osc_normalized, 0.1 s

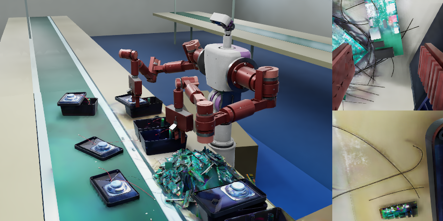R 387 -411 140, 1 0 -100, -3 -100 0, 92. L 302 111 104, -7 -6 -100, 30 -95 4, 43. Camera 945 1677 874, -32 -88 -34, -94 34 0

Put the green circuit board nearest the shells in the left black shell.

[0.000, 0.000, 0.000, 0.000, 0.000, 0.000, -1.00, -0.010, 0.004, -0.015, 0.002, 0.009, 0.001, 0.05]
